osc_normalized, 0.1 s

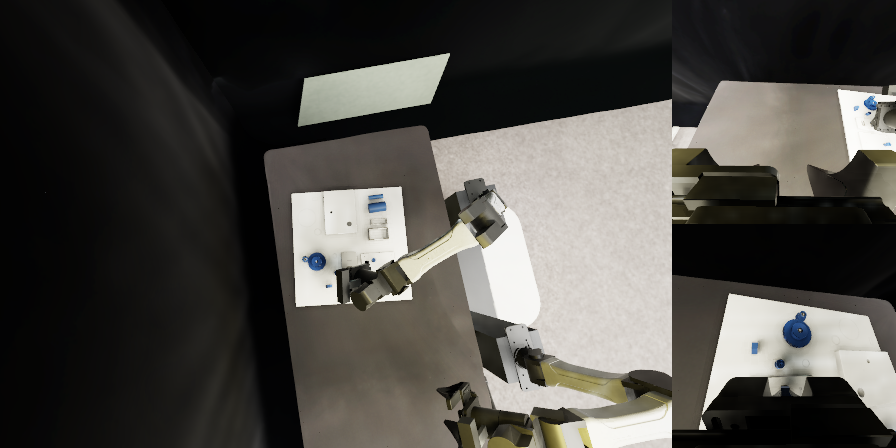R 484 -128 33, 60 -30 -74, -15 -95 26, 9. L 332 244 223, 74 -2 -67, -1 -100 2, 73. Camera 520 -124 1058, -2 -16 -99, -98 20 -1

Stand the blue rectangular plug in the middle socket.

[-0.005, -0.014, -0.005, 0.031, -0.010, 0.000, 1.00, 0.000, 0.000, 0.000, 0.000, 0.000, 0.000, -0.97]
